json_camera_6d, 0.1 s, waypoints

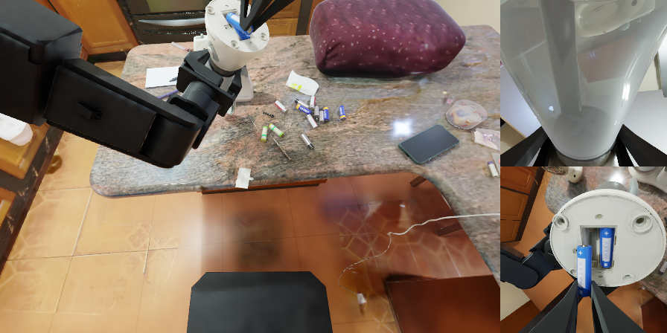R 0 -211 322, -45 54 71, 70 -29 66, 13. L -50 -204 434, 37 -84 41, -85 -48 -21, 58. Base. Camera 520, -1 -49 -87
{"right": {"position": [0.000, -0.211, 0.322], "rotation": [-0.557, -0.793, 0.247, 0.698, -0.285, 0.657], "gripper": 0.013}, "left": {"position": [-0.050, -0.204, 0.434], "rotation": [-0.375, 0.271, 0.887, -0.852, -0.478, -0.214], "gripper": 0.058}, "base": [0.000, 0.000, 0.000]}

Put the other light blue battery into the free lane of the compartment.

{"right": {"position": [-0.001, -0.213, 0.329], "rotation": [-0.558, -0.791, 0.250, 0.698, -0.284, 0.657], "gripper": 0.000}, "left": {"position": [-0.050, -0.203, 0.433], "rotation": [-0.374, 0.274, 0.886, -0.855, -0.471, -0.215], "gripper": 0.018}, "base": [0.000, 0.000, 0.000]}
